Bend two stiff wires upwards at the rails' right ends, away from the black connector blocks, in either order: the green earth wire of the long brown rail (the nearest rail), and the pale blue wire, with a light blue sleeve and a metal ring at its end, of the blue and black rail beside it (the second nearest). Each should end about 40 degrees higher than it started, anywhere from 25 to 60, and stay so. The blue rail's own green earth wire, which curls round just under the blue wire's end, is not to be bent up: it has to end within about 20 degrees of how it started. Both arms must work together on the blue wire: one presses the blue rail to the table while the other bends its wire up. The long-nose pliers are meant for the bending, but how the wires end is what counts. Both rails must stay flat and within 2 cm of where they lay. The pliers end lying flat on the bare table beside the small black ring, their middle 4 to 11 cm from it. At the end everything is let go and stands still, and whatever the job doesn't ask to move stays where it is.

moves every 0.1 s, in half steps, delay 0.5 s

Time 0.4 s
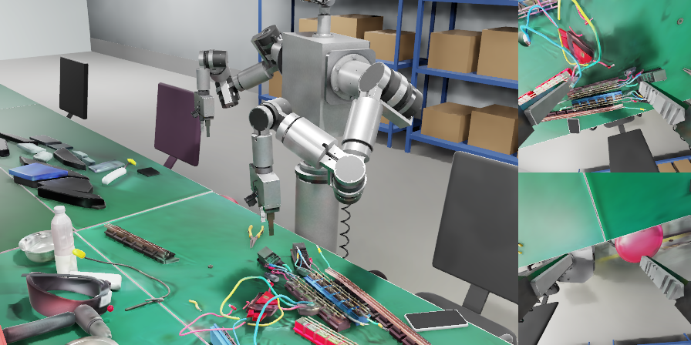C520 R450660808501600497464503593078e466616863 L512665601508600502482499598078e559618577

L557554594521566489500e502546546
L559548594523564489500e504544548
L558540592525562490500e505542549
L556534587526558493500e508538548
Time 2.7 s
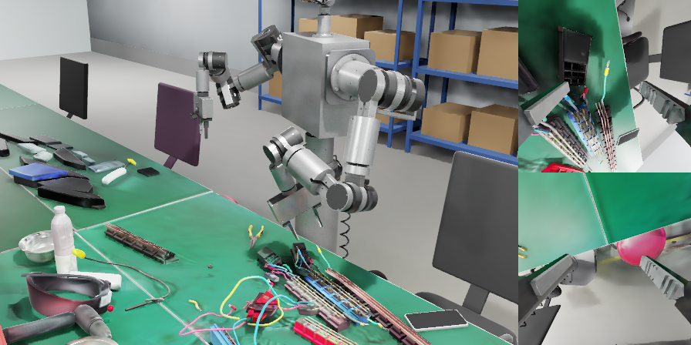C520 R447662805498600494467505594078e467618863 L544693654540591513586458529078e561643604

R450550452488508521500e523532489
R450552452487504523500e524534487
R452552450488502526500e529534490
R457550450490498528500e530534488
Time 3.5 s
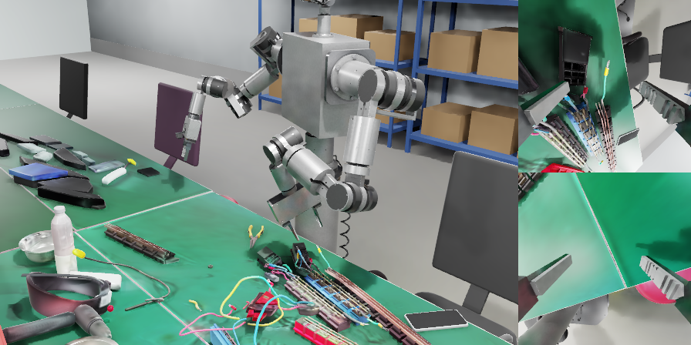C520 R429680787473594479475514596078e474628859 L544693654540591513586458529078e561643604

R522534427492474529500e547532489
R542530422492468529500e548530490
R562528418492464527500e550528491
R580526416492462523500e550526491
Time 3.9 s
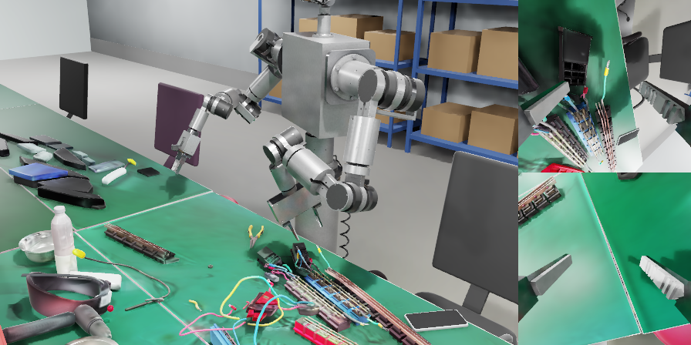C520 R422690774453582468464515592078e483636856 L544693654540591513586458529078e561643604

R599524415491460520500e550522493
R615522419491456518500e548520492
R628520424494456517500e548516492
R634520430493458512500e546514491
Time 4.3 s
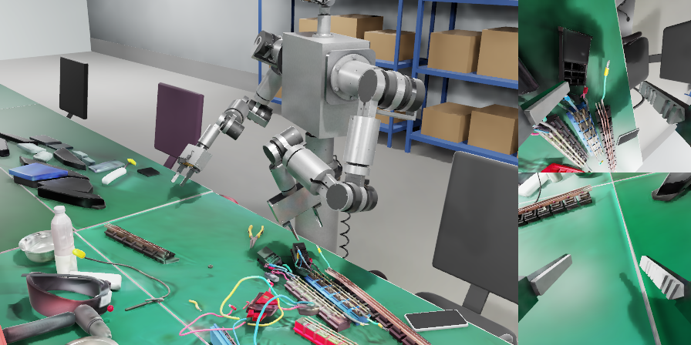C520 R430697757446569452441510580078e493643854 L544693654540591513586458529078e561643604

R640518439492458510500e543512492
R639516451493460508500e540510496
R634514460495462507500e538508495
R622510468496466505500e532506495
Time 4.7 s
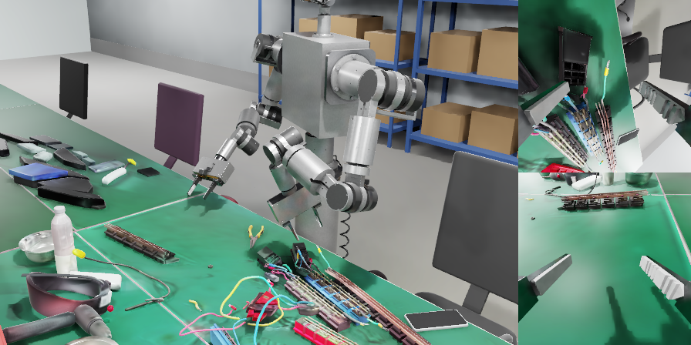C520 R453701740456558432418504557078e503647852 L544693654540591513586458529078e561643604

R606508477497472503500e527504497
R587506485497478503500e522504498
R561504490497484501500e516502497
R536502494499490502500e509502499
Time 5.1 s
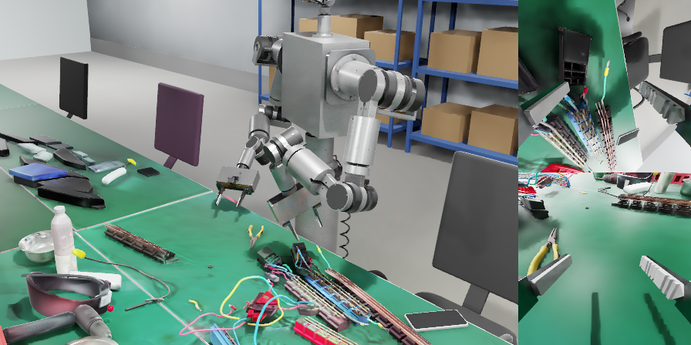C520 R479705730472553420406502534078e510649851 L544693654540591513586458529078e561643604

R513500499e503500499
hold
hold
hold
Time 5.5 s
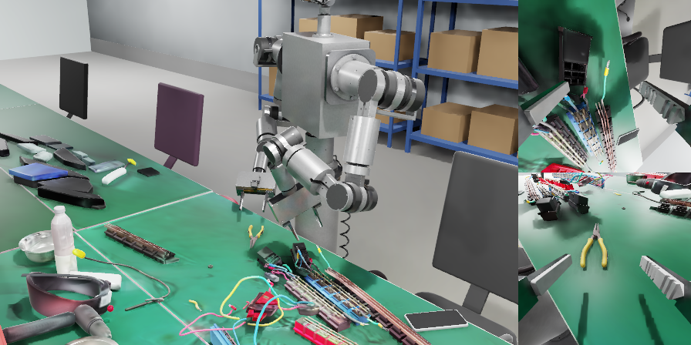C520 R501706725488550414401500514078e516650850 L544693654540591513586458529078e561643604

hold
R500506494500500500494 L506510502500500500460
R500512489500500500494 L512520502500500500460
R502514488 L514524503500500500469
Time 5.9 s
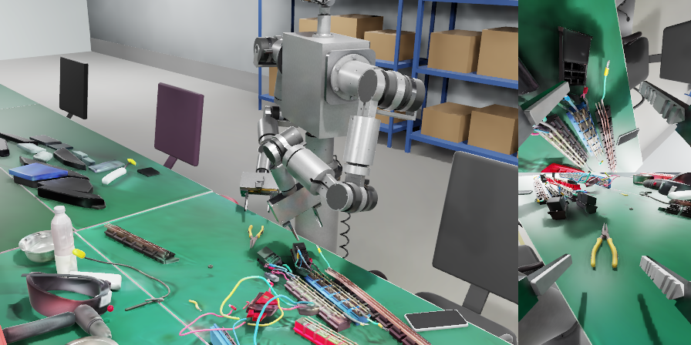C520 R503706725489550414401500512078e517650850 L544693654540591513586458529078e561643604

R502514488 L514526503500500500486
R503514486 L513524505500500500495
R502512488 L514522503
R502512488 L514524503
R500514489 L512524502
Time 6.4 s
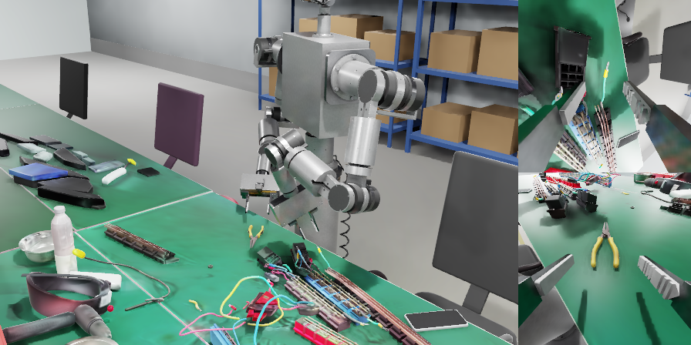C520 R503709723489551414401500512073e519651848 L546696655540591514586458529033e563644604

R500514489 L511524504e526516516
R500514487 L513526505e530520522
R500514487 L515526506
R500514489 L512522502
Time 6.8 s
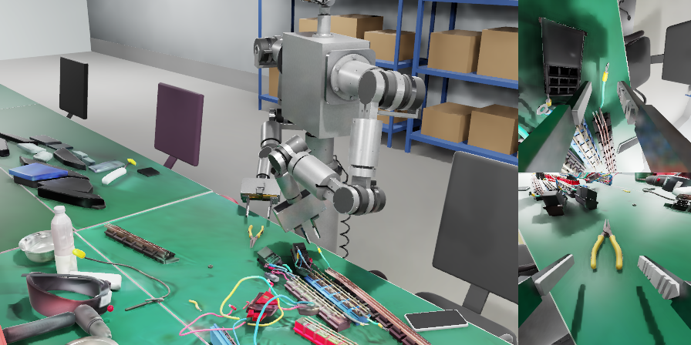C520 R504711721490551414401500512073e522652845 L548701655540591514586458529029e566646605

R500516487 L509520503
R499518485 L509520503e523514519
R500516489 L508516503e526514522
R500512494 L508512503
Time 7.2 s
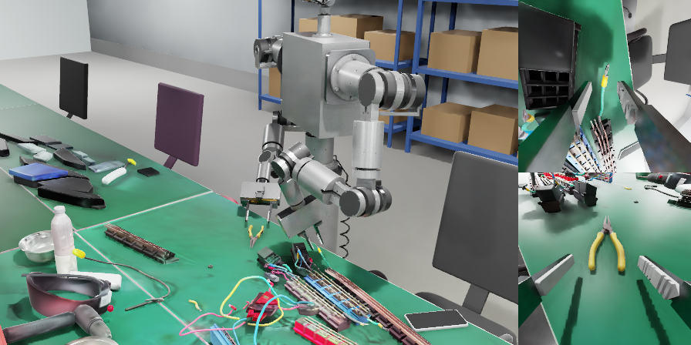C520 R503715718490551414401500512073e527653840 L552707656540591514586457528029e571649607

R501506496499500497460 L504506501500500500471
R501500498498500499460 L500502500500500500471
R500500500500498500460 L500500500500500500491
R501500498500500500460e490500503 L501500498500500500492
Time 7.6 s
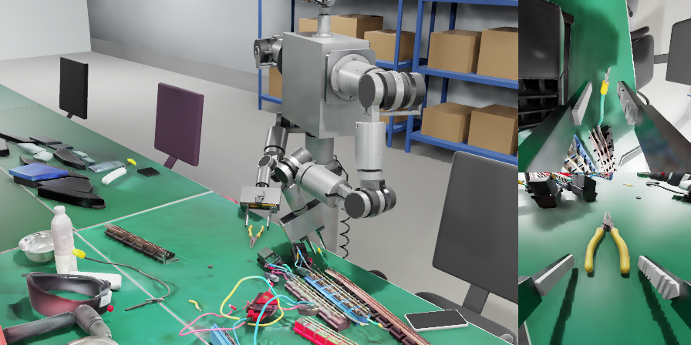C520 R503718716490551414401499512073e531653835 L553711657540591514586458528029e574650609

R498500499500500500460 L500500500500500500492
R500500500501502498460
R500492500 L501494498508500503492
R502484501 L501488498515500506492
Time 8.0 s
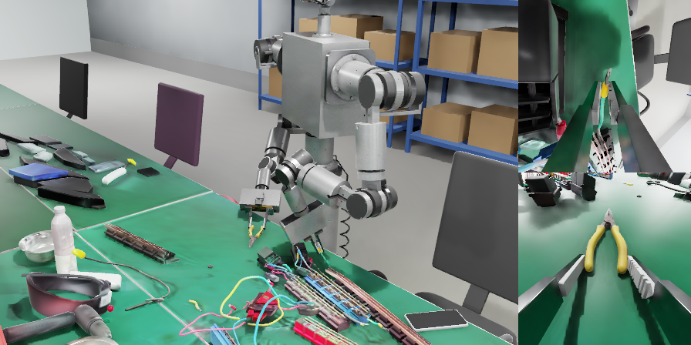C520 R504719715491550414401500511046e533653833 L554712657540591514586457528008e576651610

R500478500 L501488496517498506492
R502476501 L502488494518498504492e534498483
R501476503 L502488494518500504492e532498482
R503484503 L503490497513500505492
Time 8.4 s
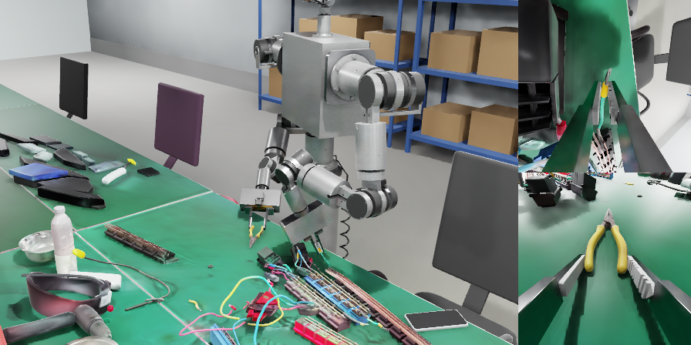C520 R503718715490550414401500512046e531653834 L554711657539591515587458527008e577651609

R503484503e451498516 L503492497511500504492
R504478501e443496517 L501492496514500503492
R501476503 L502490494516500504492
R505480504 L502490494515498506492
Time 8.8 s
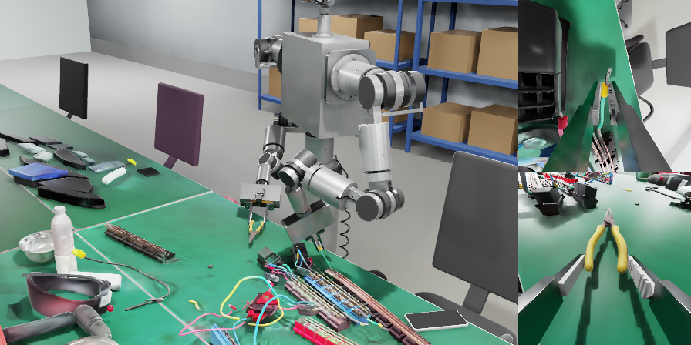C520 R503713715489550414401499512046e525653838 L554709656536589528588458521008e582650605

R505486504 L501492496511498504492
R504486506 L502492494512500502492
R506482507 L502490494516500504492
R506482507 L503490492515500506492
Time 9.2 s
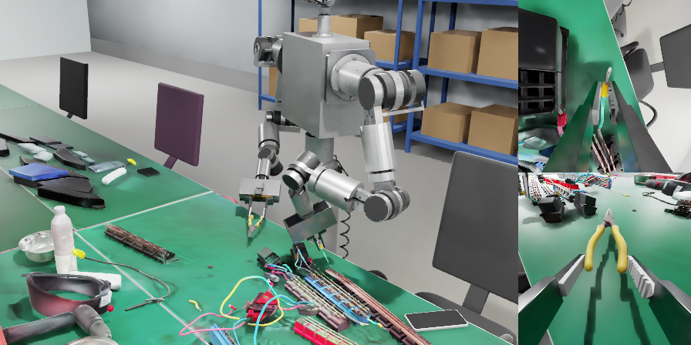C520 R503707715489549414401500512046e516652841 L554707656533587537590459517008e587648601

R506484507 L505490493515500506492
R507490505 L504492495512498502492
R509490505 L502494494514498503492
R510488508 L503492492517500506492e519480473
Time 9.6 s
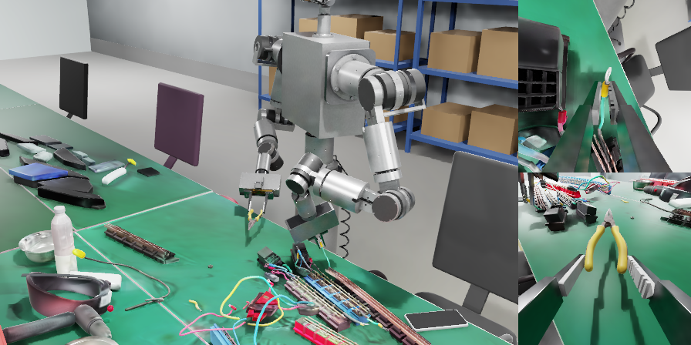C520 R502702714489549413401500512046e511651842 L554705655531584544591460513008e591647597

R510486508 L503490492518500504492e519478471
R510488508 L503490492516500504492
R510490508505496498490 L504488489521498506492
R510494508505496498490 L505486487525498507492
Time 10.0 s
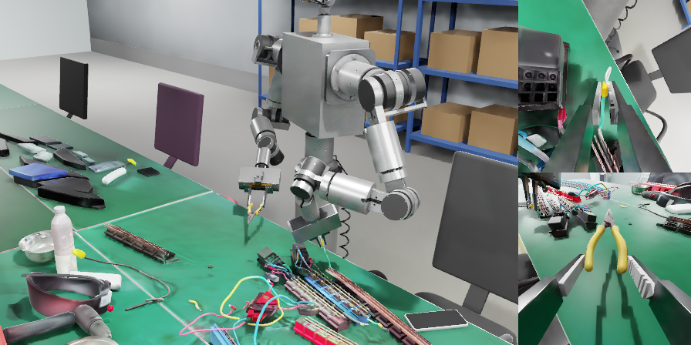C520 R502696714489548413401499513046e505650843 L555703653527579555592463509008e596644593

R510504508 L503492492514498503518
R510512508 L501498498502500501519
R512516509505498498490 L500500500500500500508
R512516509505498498490
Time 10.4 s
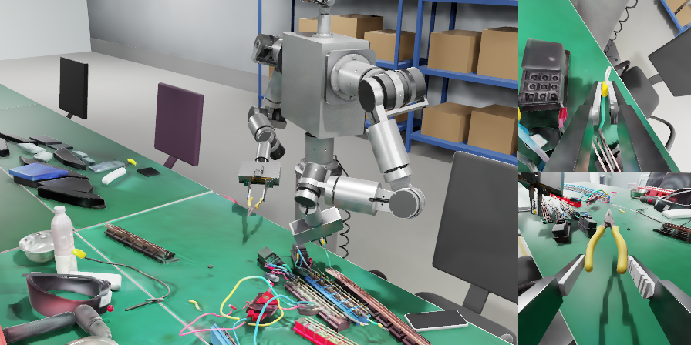C520 R502690714489548413401500513046e502649843 L556700652524572565594466503008e599641589

R512516509505498498490
R512516509507498498490
R507510505 L498496495
R503506503 L496490488
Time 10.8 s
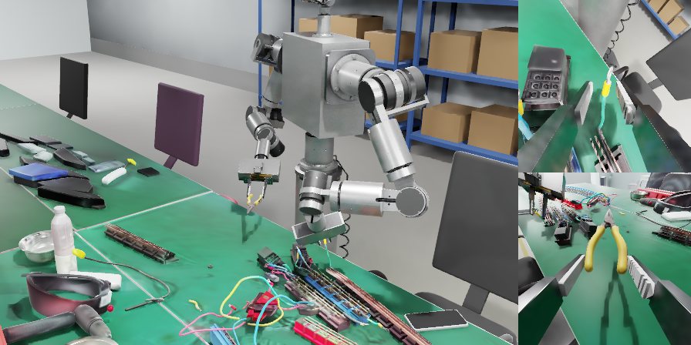C520 R502688714489548413401500513046e500649843 L556699651522568570594467502026e602639587

R503504503 L496490488
L497490490
L497490490
L498494493
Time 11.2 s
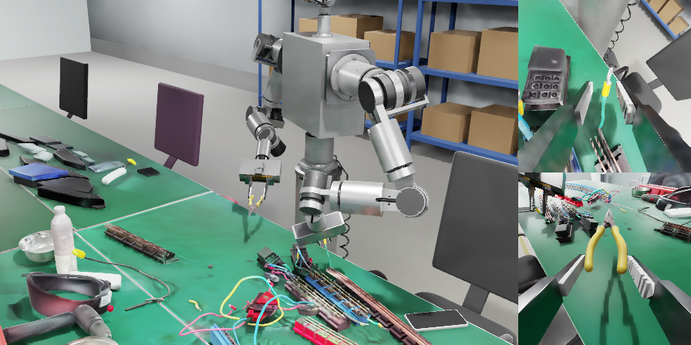C520 R503690715490550414401500512046e500649843 L556699651522568570594467502026e602639587

L500496496
L498494495
L498494493
L498494493
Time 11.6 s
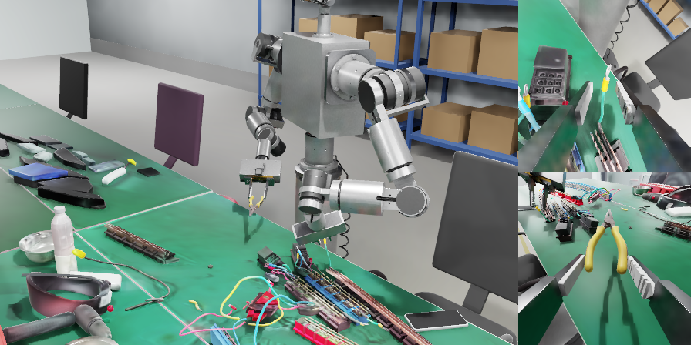C520 R503690715490550414401500512046e500649843 L555697648522568570594467502026e601638586

L498496495
L500496496
L500496496e498490489
L500496496e496490488
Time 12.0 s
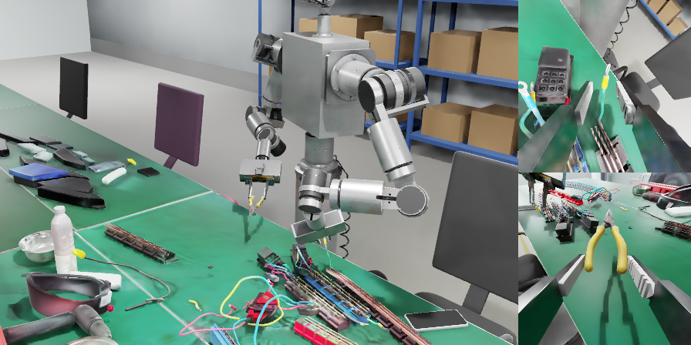C520 R503690715490550414401500512046e500649843 L555696647522568570594467502026e601637585

L500496496
L499496497
L499498497
L499498497
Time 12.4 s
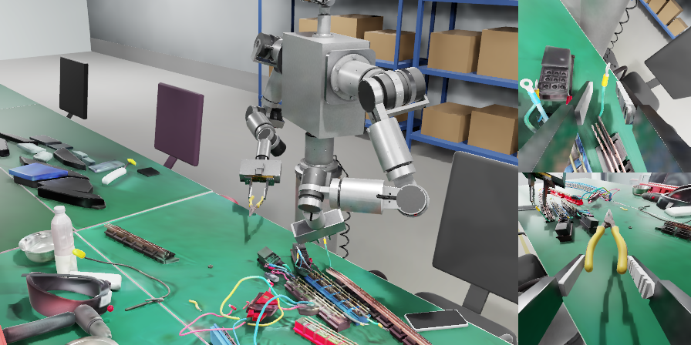C520 R503690715490550414401500512046e500649843 L555695646522568570594467502026e601636584

L500496496
L500496496
L499496497
L499498497
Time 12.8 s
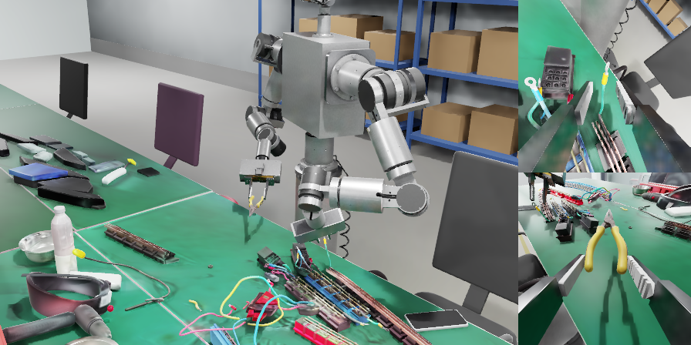C520 R503690715490550414401500512046e500649843 L555695645522568570594467502026e600635582

L500498496
L500498496
hold
hold
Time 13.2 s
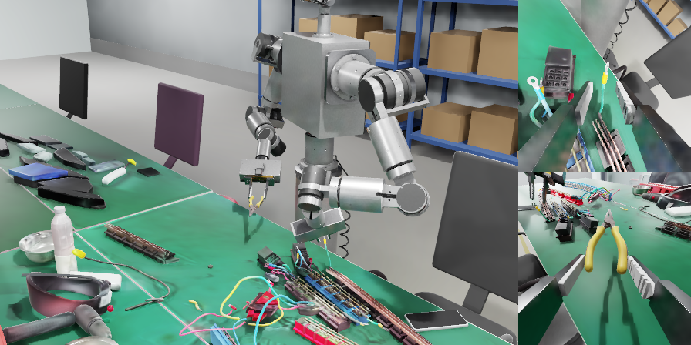C520 R503690715490550414401500512046e500649843 L554694645522568570594467502026e600635582

hold
hold
R501500496499500497490e499500497
R511500487498500489490e495500490
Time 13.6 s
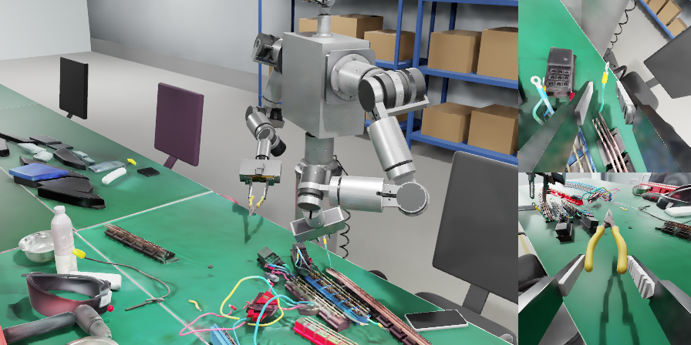C520 R503690715490550414401500512046e500649843 L554693644522568570594467502026e600634582

R523498472496502475490e489500477
R533496461497504463490e484500462
R541494451498504454490e479498452
R549490443498506448490e476496444
R554486439501506441490e472492437
R557482438502506437490e472488432
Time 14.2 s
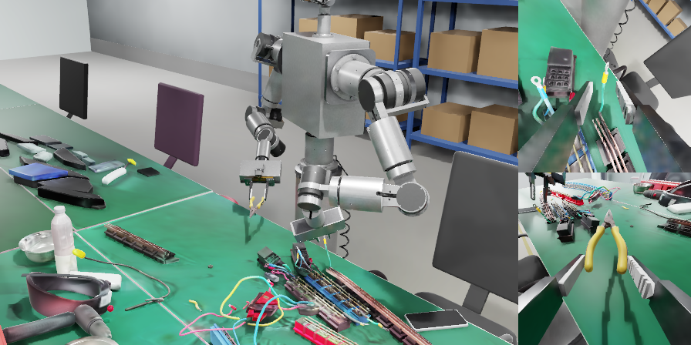C520 R505691713494550414401509513046e498649840 L554693644522568570594467502026e600634582

R559476439505508434490e471484429
R559474443509508435490e473478428
R554474445513508436490e476474427
R551472448516508440490e478472428
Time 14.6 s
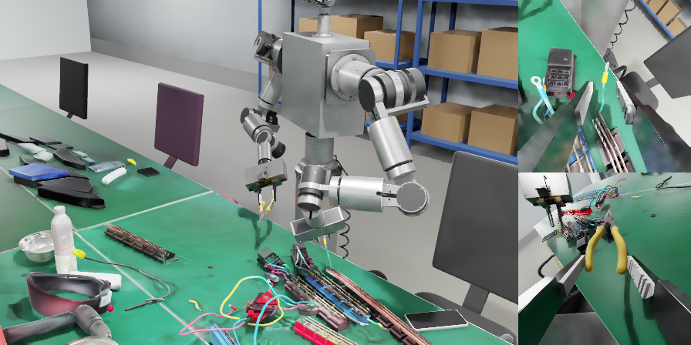C520 R515689702510549413413547517046e494648829 L554693644522568570594467502026e600634582

R548470451517508442490e481470431
R541472458517508449490e484468439
R537474464517508455490e486470446
R531478469515508461490e489472453
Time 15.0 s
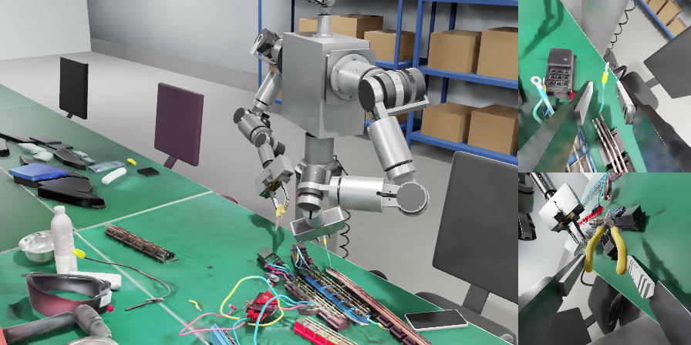C520 R526685691525546415443578525046e489644816 L554693644522568570594467502026e600634582

R522482474512506468490e492476463
R515486482510504478490e495482473
R510490491507502488490e499490485
R503496497e500496496
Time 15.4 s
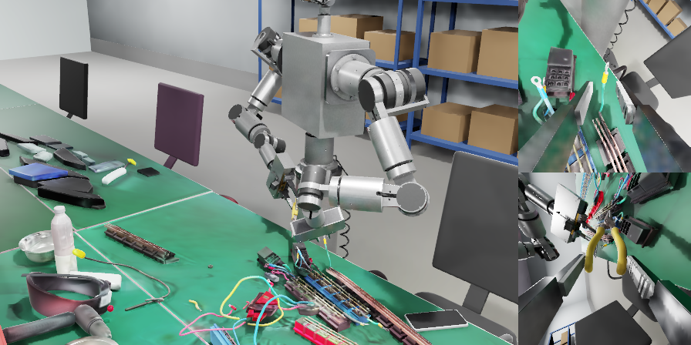C520 R536679681540543419485590541046e485638802 L554693644522568570594467502026e600634582

hold
hold
hold
hold
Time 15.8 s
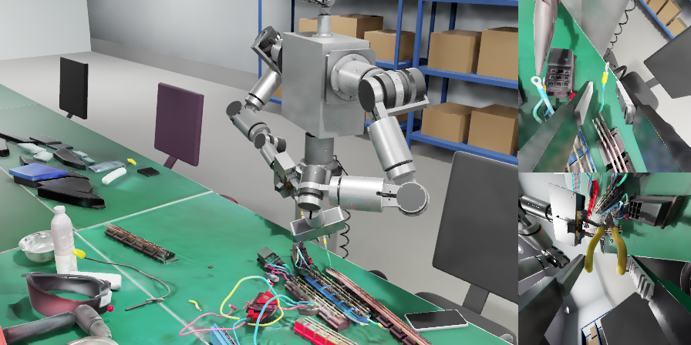C520 R540677677544542421503588548046e484634796 L554693644522568570594467502026e600634582

R500508500 L498502489496496505474
R500516500 L498504478493490508474
R500510500 L499504485496492505493
R501506498 L500506483496492505500
R501508498 L498506476493490508500
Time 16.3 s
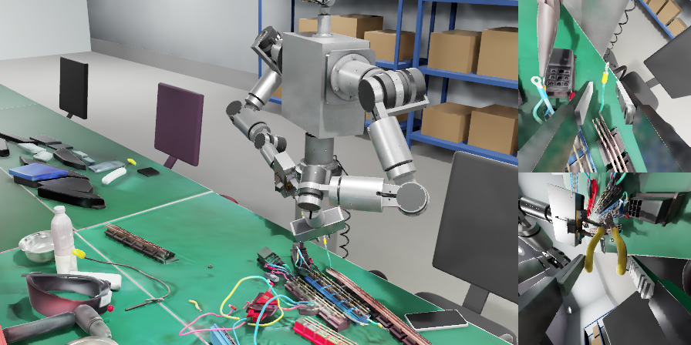C520 R540677677544542421503588548046e484633795 L554693644522568570594467502026e601634581

R500510500 L498506471491488507500
R500508500 L498508471491486507500
R500504500 L499506485494492504500
R500506500 L499504485496492505500
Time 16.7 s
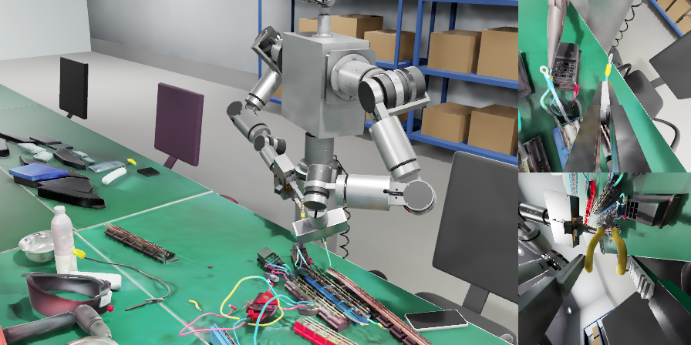C520 R540679677544542421503588548046e484634795 L554694641516571569595471508000e605633581

R500508500 L498506476493490508500
R502508501 L500510472491488507500
R502508501 L499508474493488508500
R500506500 L500506483496492505500
